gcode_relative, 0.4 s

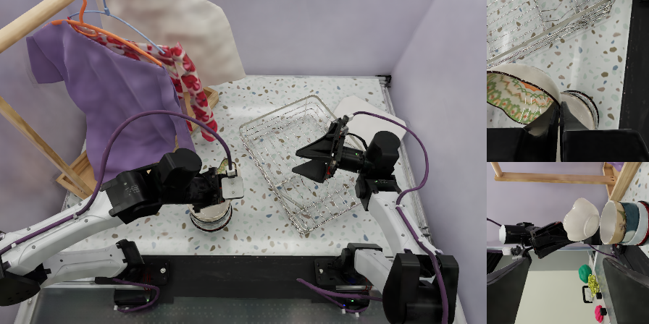R 220 -137 273, 31 95 -3, 3 -4 -100, 86. L 143 43 236, 27 -75 -61, -96 -13 -25, 3. Camera -164 0 952, 48 0 -87, 0 -100 0

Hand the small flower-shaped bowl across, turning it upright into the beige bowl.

T1 G91 G1 X0.5 Y0.5 Z0.4 A0.0 B-0.2 C0.0 S87.0
T2 G91 G1 X-8.2 Y17.6 Z-2.6 A16.2 B-1.5 C-3.7 S0.0
